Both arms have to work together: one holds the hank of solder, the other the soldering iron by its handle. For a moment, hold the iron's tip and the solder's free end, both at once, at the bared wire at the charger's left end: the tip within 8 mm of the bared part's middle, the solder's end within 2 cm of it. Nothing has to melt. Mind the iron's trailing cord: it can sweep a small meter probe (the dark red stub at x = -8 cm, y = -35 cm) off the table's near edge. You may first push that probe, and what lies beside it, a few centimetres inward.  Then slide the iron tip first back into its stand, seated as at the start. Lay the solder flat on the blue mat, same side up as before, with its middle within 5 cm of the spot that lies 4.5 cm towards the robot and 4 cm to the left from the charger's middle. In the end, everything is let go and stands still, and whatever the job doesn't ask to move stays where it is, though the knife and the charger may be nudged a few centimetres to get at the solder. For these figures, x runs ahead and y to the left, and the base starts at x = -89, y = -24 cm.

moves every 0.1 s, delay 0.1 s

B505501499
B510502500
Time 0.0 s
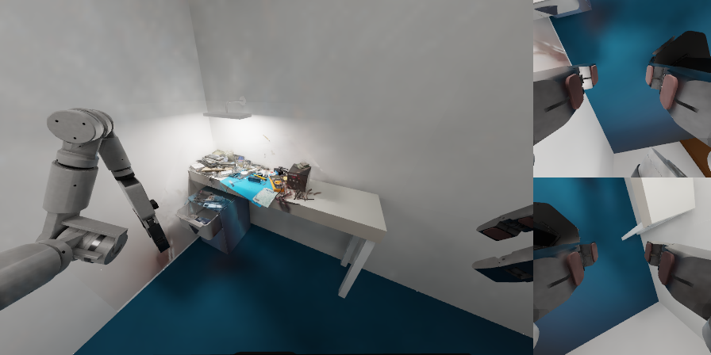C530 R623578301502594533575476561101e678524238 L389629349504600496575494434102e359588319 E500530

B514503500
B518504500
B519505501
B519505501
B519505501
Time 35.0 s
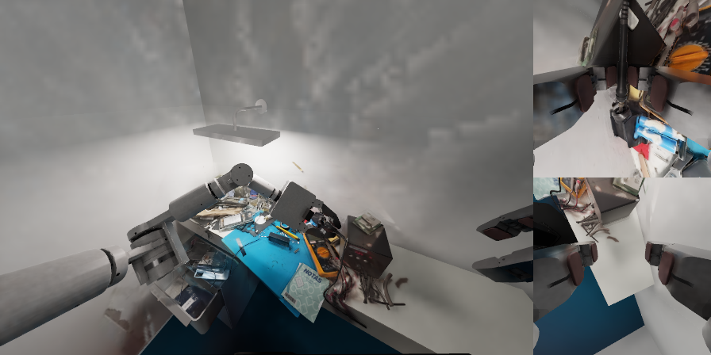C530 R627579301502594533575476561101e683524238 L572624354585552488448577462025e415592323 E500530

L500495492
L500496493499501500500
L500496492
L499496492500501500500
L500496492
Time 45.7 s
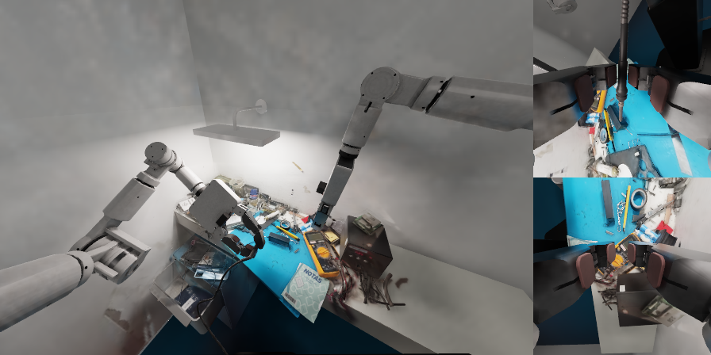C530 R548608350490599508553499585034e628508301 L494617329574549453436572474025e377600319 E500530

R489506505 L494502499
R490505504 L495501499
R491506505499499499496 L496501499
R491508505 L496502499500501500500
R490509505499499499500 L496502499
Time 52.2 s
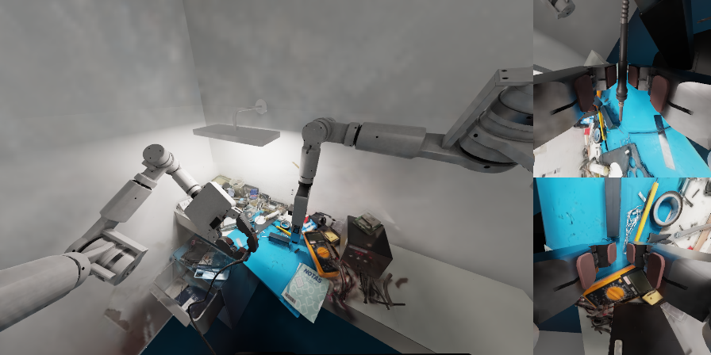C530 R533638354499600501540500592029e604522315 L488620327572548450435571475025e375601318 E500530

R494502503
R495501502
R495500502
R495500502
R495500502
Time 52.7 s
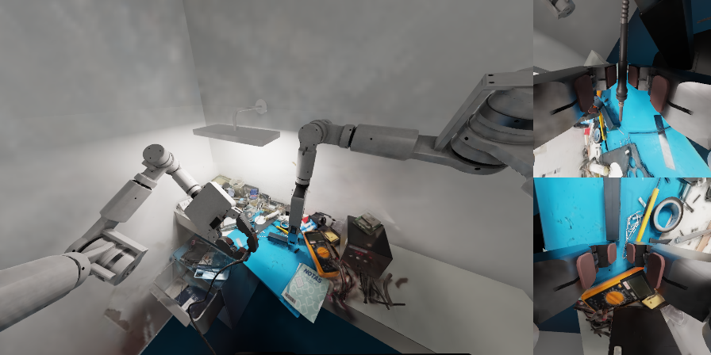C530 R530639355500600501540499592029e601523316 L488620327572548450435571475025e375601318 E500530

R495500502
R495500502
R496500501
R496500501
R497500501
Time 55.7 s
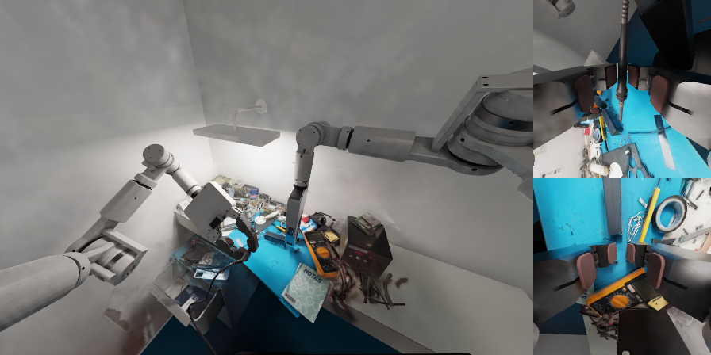C530 R529640354499600501546500589030e601524316 L488619327572548450435571475025e375601318 E500530

R502501502
R502501503
R502500503500499500500
R502500503
R502501503
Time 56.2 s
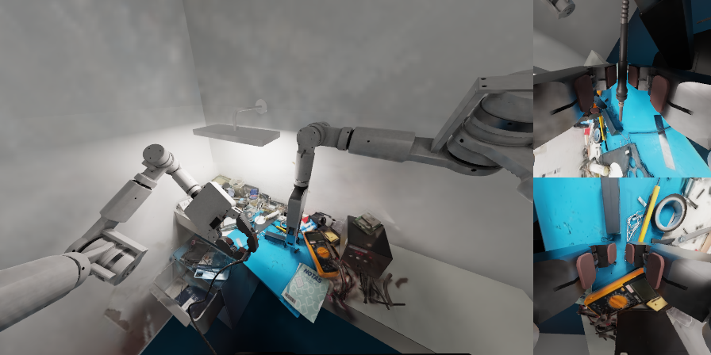C530 R529640355499600501545500589028e601524316 L488619327572548450435571475025e375601318 E500530

R502500503
R502500503500499500500
R502501503
R502501503
R502501503500499499500
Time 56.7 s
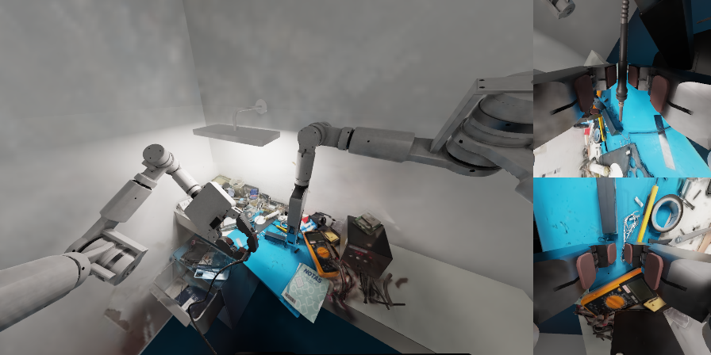C530 R530641356499600501544500590027e601524316 L488619327572548450435571475025e375601318 E500530

R502501503
hold
R499500501
R499500501500501500500
R499500501500502500500
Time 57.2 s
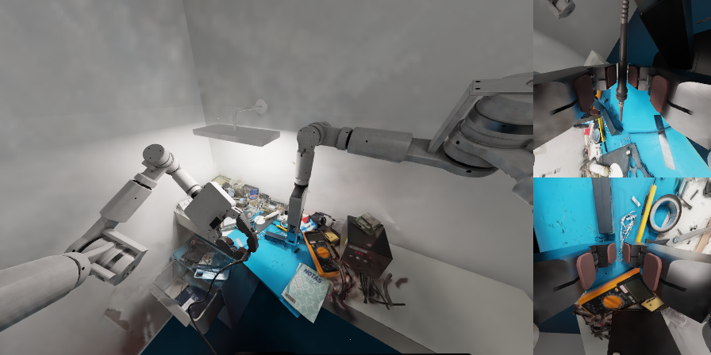C530 R531641358500600501544500590027e600525317 L488619327572548450435571475025e375601318 E500530

R498500501500502500500
R498500501
R498501500500502500500
hold
R498500500500502500500
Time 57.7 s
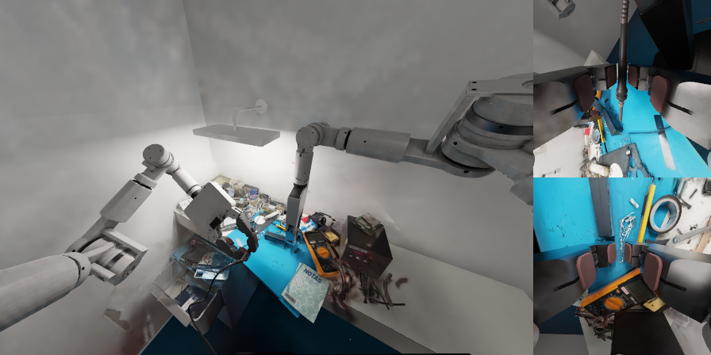C530 R530641358500600501547500588027e599525317 L488619327572548450435571475025e375601318 E500530

R498500500
R498500500500502500500
R497500500
R498500500500501500500
hold
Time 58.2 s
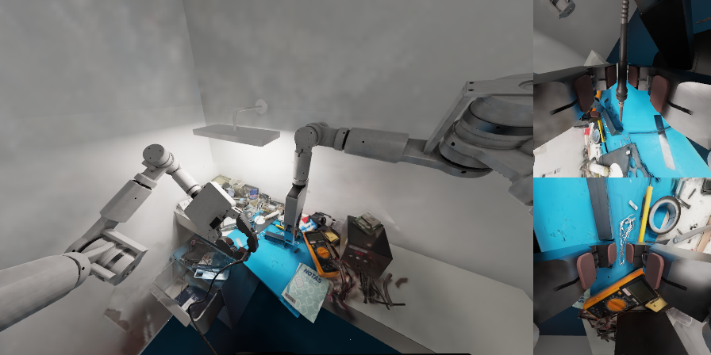C530 R529641358500600501550499587027e599525317 L488619327572548450435571475025e375601318 E500530

hold
hold
hold
hold
hold
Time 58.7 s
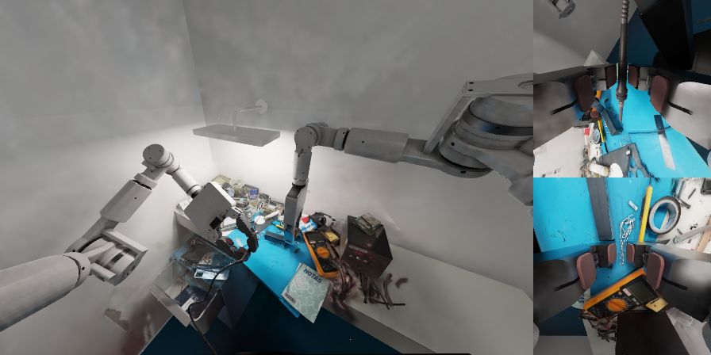C530 R529641358500600501550499587029e598525317 L488619327572548450435571475025e375601318 E500530

hold
hold
hold
hold
hold
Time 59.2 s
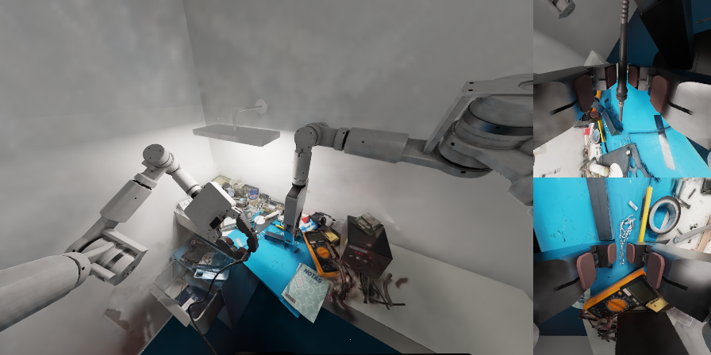C530 R529641358500600501550499587028e598525317 L488619327572548450435571475025e375601318 E500530

hold
hold
hold
hold
hold
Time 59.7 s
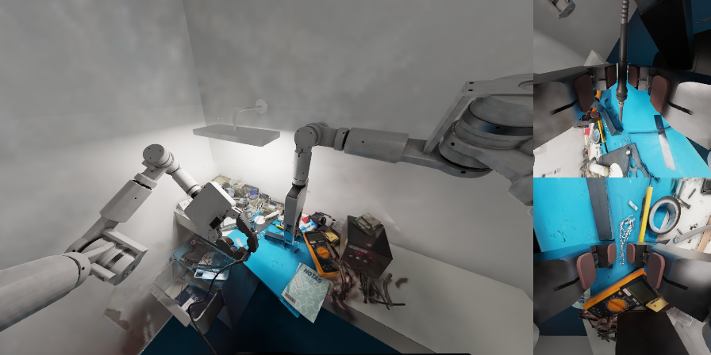C530 R529641358500600501550499587028e598525317 L488619327572548450435571475025e375601318 E500530

hold
hold
hold
hold
hold
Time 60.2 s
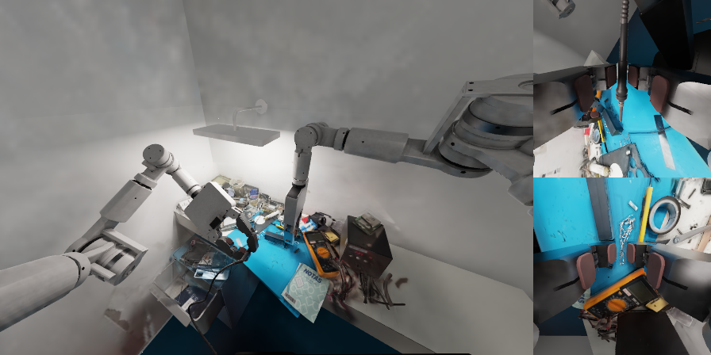C530 R529641358500600501550499587029e598525317 L488619327572548450435571475025e375601318 E500530

R500501500
R500502500
R500502500
R500502501
R500502501
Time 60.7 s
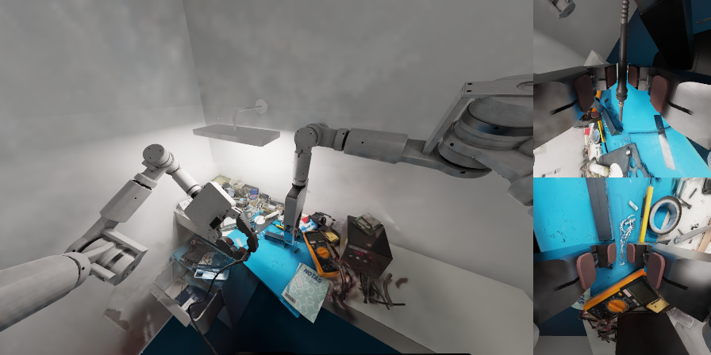C530 R529642358500600501550500586030e598526317 L488619327572548450435571475025e375601318 E500530

R500503500
R500502500
R500502500
hold
R500501501
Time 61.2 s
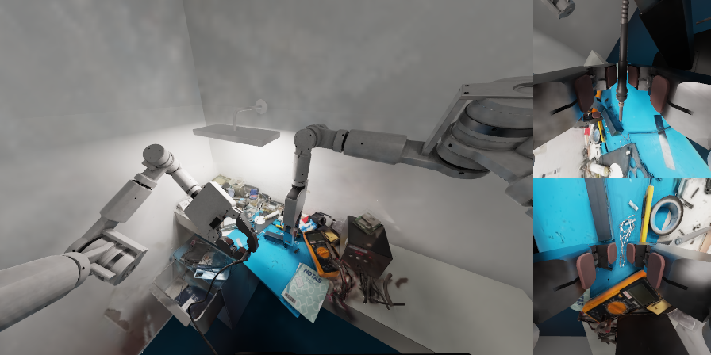C530 R528643358500600501550500586029e598526317 L488619327572548450435571475025e375601318 E500530

R500502501
hold
R500501500
R501502500
R501502500
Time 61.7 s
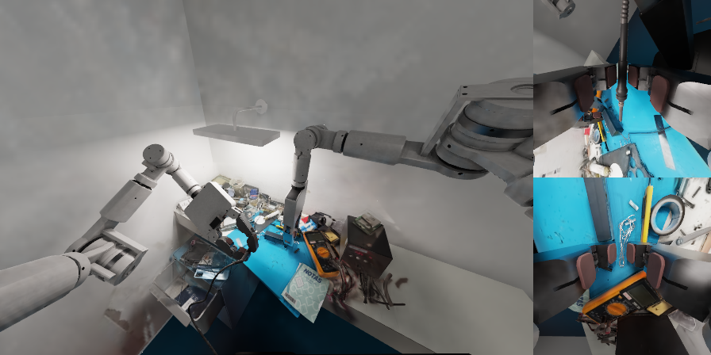C530 R528644359500600501550500586029e598527317 L488619327572548450435571475025e375601318 E500530

hold
hold
hold
hold
hold
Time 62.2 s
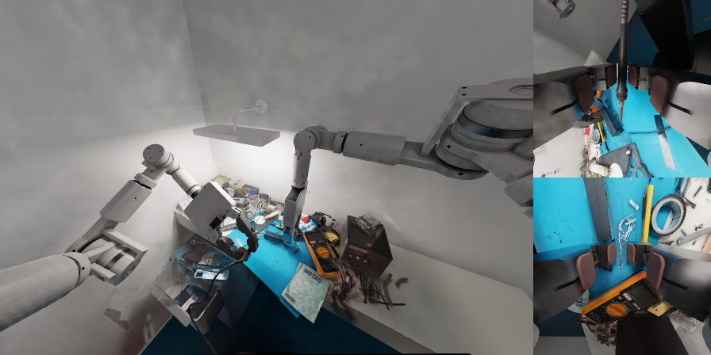C530 R528644359500600501550500586029e598527317 L488619327572548450435571475025e375601318 E500530

hold
hold
hold
hold
hold
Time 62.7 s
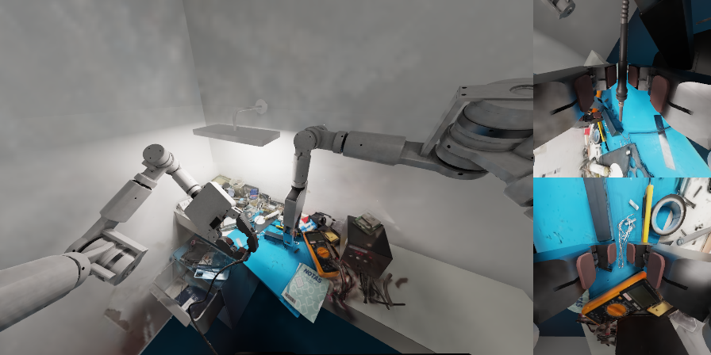C530 R528644359500600501550500586029e598527317 L488619327572548450435571475025e375601318 E500530

R499501500500500500495
hold
R500501500
hold
R500501500500500500492
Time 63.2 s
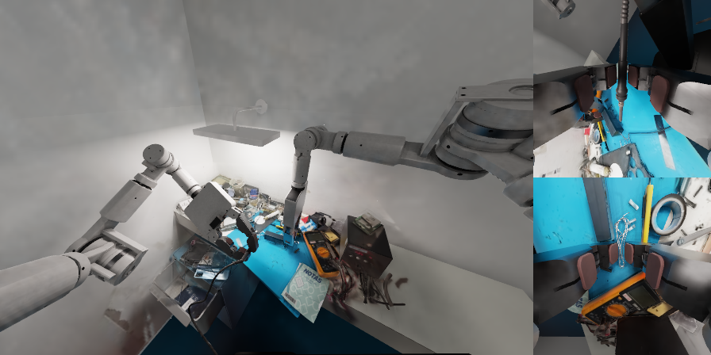C530 R528644359500600501550500586024e598527318 L488619327572548450435571475025e375601318 E500530

R500502500500500500492
hold
hold
hold
hold
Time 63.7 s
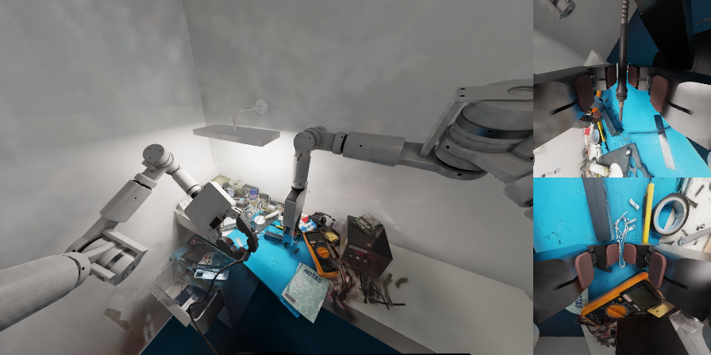C530 R528645359500600501550500586015e598527318 L488619327572548450435571475025e375601318 E500530

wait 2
R500498500
R500496500
R500495500
R500495500
R500494501
R500493500
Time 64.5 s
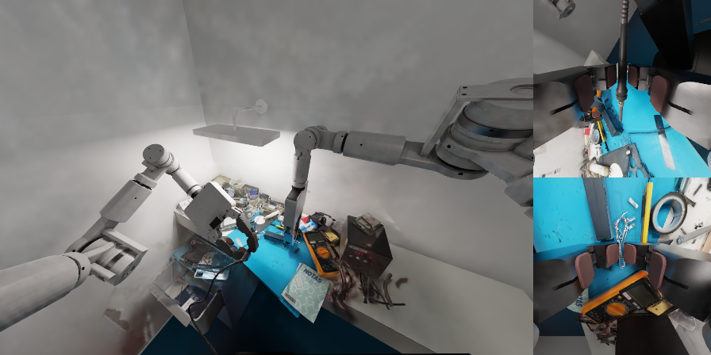C530 R529644359500600501550499586015e598526317 L488619327572548450435571475025e375601318 E500530

R499490500
R499488500
R500489501
R500490501
R499492500
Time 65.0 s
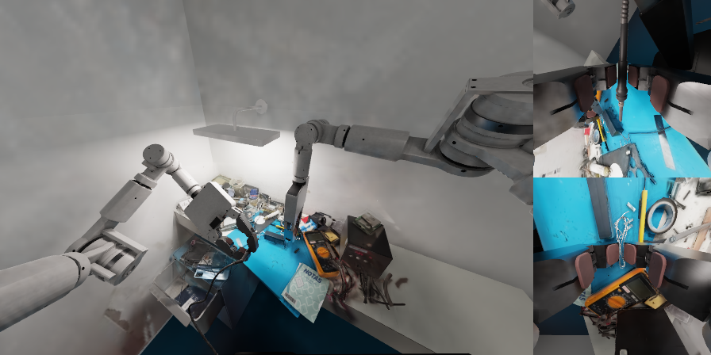C530 R529638359500600501551499586015e598524316 L488619327572548450435571475025e375601318 E500530

R499494500
R500497500
hold
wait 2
R499499501
R498498503501498500500 L499500501
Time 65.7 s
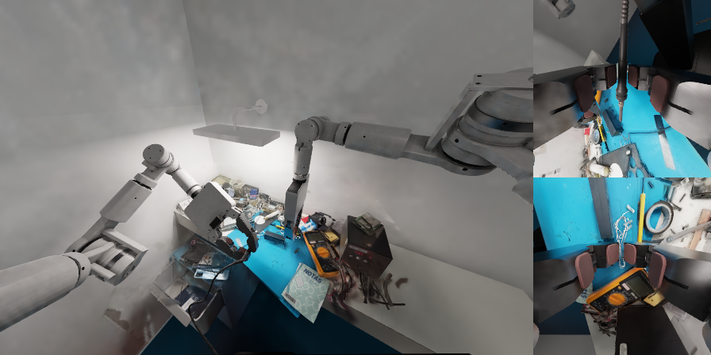C530 R529637359500600501551499586015e597523316 L488619327572548450435571475025e375601318 E500530

R497496505502496499500
R496496506502495499500
R494497506503494499500 L500501501
R494497507503492499500
R494498507503491499500 L500501501
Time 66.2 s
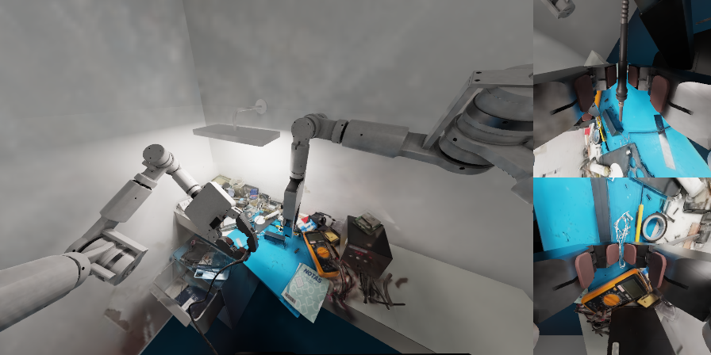C530 R526635361502600505540495591015e595523315 L488620328572548450435572475025e375601318 E500530

R494499506503491499500 L500501502
R494499505503491499500 L500501502
R494499506503491499500 L500502502
R494499506503491500500 L499502502
R494499506503491500500 L499502502
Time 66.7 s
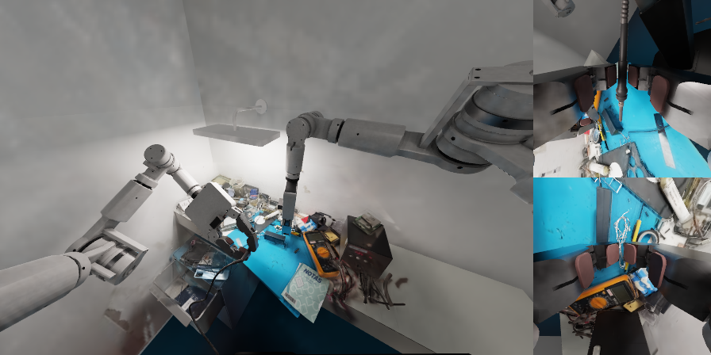C530 R523634365501599511524489596015e592522315 L488620328572548450435572475025e375600318 E500530

R494499506503491499500 L500502502
R493499506503491499500 L500502502
R493499506503491499500e500504502 L500502502
R494499506503491499500e501505503 L500502502
R493499505503491500500 L500502503
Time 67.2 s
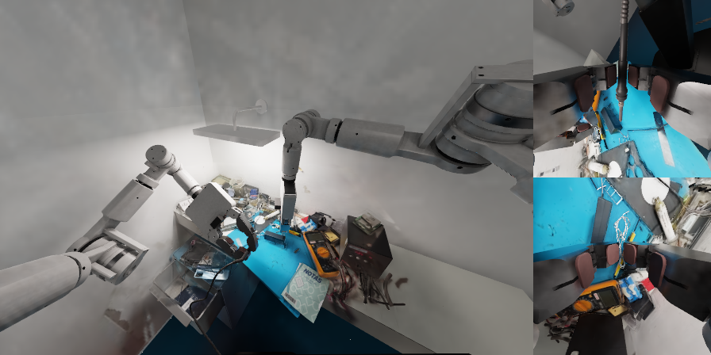C530 R520634369501599517508483598015e592522314 L488621329572548450435572475025e375600318 E500530

R494499506503491499500 L500503503
R494500506503491499500 L499503503
R494500505502491499500 L499503503501501500500
R495499504502491499500 L500503503
R494499505503491499500 L500502503
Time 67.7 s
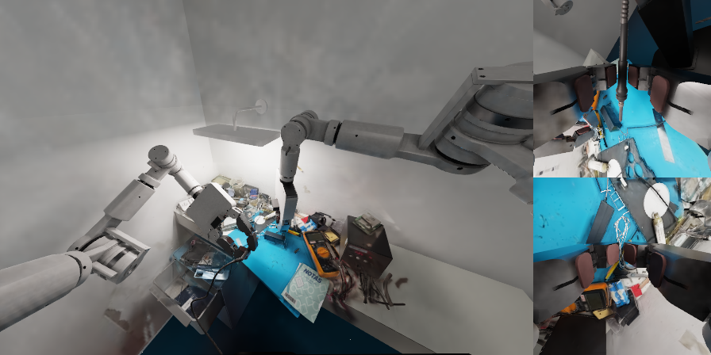C530 R517634372499598522489478597015e592522315 L488623331572548450435572476025e376600319 E500530

R494500505502491499500 L500503503
R494500505502491499500 L500503503
R495500505502491499500 L500502502
R495500505502490499500 L500502502
R494500504502490498500 L500502502
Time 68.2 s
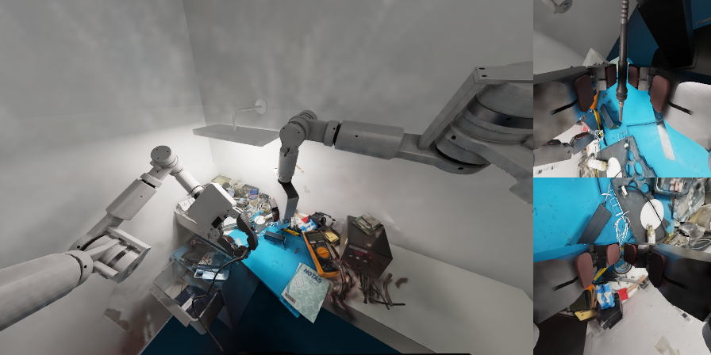C530 R513634374496597526471474592015e591523315 L488624332572548450435572476025e377599319 E500530

R494500504502491498500e498507503 L500502502
R494501504502491499500e500508504 L500502503
R493500504501491499500 L500502503
R494500504501491498500 L500502502
R494500504502491499500 L500501502
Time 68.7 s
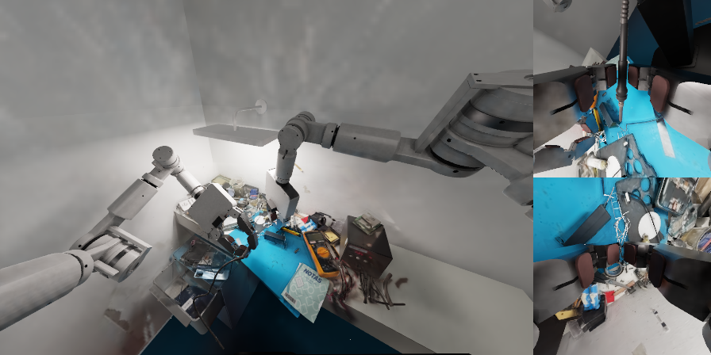C530 R511634376495596528455473585015e591525316 L488625334572548450435572476025e377599319 E500530

R494501504502491499500 L500501502
R495501504502491498500 L501501502
R495500504502491498500 L501502502
R494500504501491499500 L501502502
R494500504501491499500 L500501502
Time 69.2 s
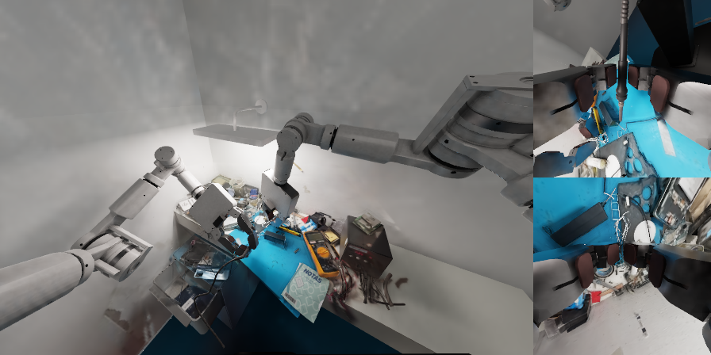C530 R507634378492595530438472573015e591525316 L488626335572548450435572476025e378599319 E500530

R495501504502491498500 L500501502
R497500502501495499500
R497500502501495500500e502506503 L501501501
R496500504501493499500e502507503 L501501502
R496500502501495499500
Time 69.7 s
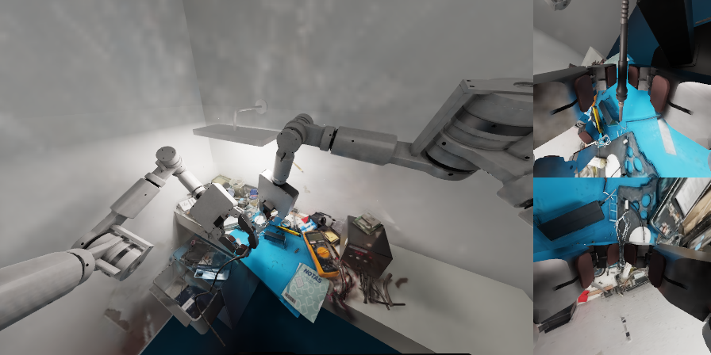C530 R505634380490594532430471565015e591527317 L488626335572548450435572476025e378598320 E500530

R496500502501495499500
R496500502501494499500 L500501501
R496500503501495499500 Le506500501
R498500502500497500500 Le506500501
R498501500500497500500 L501500501
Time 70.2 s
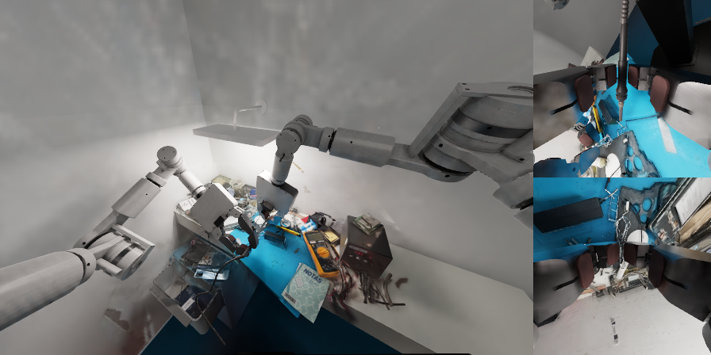C530 R503635381489594532423472557015e591528317 L488626336572549450435572476025e379598320 E500530

R498501500501496499500
R498501500501496499500
R498501500501497500500
R499501500 L500500501
R500501498e500505502
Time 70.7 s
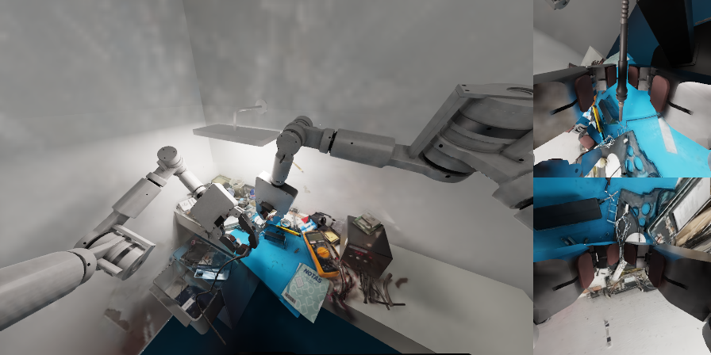C530 R502635381487594533420471552015e591529318 L488626336572549450435572476025e380598320 E500530

R500501498e500506502
R499501498
R500501498 L500500501
R500501498500499499500
hold
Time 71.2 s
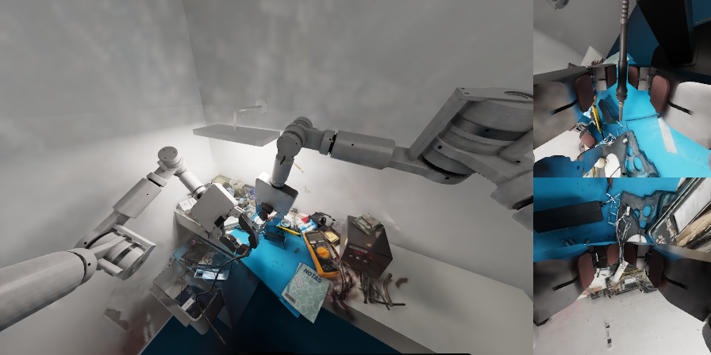C530 R502636380487594533419471552015e592530318 L488627336572549450435572476025e380598320 E500530

R500501499
R500501498
R501501498 L500501501
hold
hold
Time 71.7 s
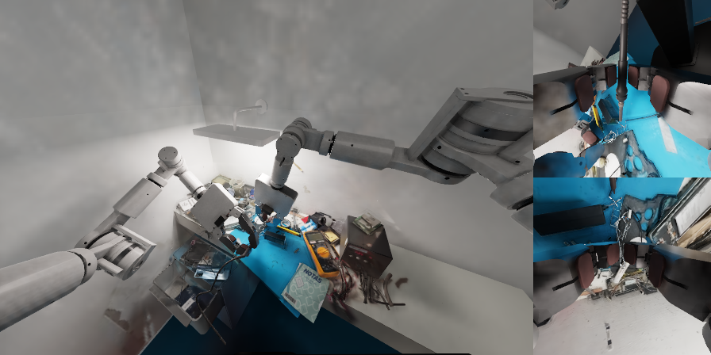C530 R502636379488594532419472551015e592530318 L488627336572549450435572476025e380598320 E500530

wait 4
R500501499
R500502497 L501501501
R501501498
R501501499 L500500501
R500501498 L500501502
R500501498
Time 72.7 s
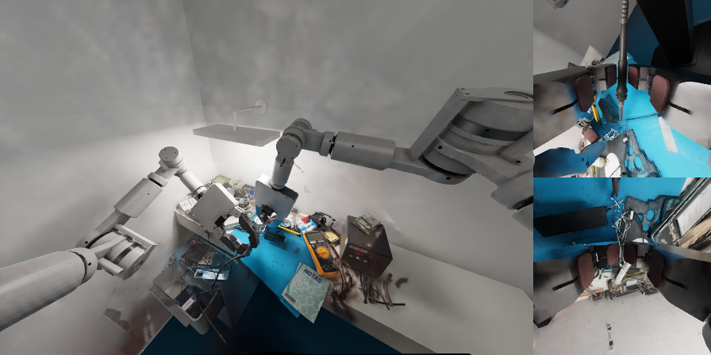C530 R502637378488594532419472551015e592530318 L489627337572549450435572476025e380598320 E500530

R501502498 L500501501
hold
R500501499 L501500501
R500501498 L501501501
R500501498
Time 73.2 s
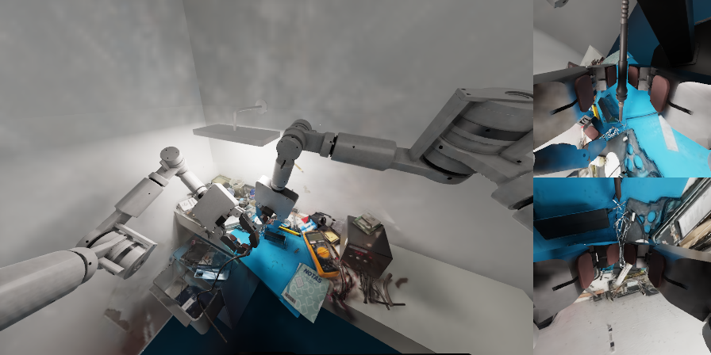C530 R502637378488594533419472551015e593530318 L489628337572549450435572476025e381598320 E500530

R501501498 L500501501
Re503505502
R500501499e503505502 L500501501
R499502497 Le506499501
R501501498 L501500501e506500501
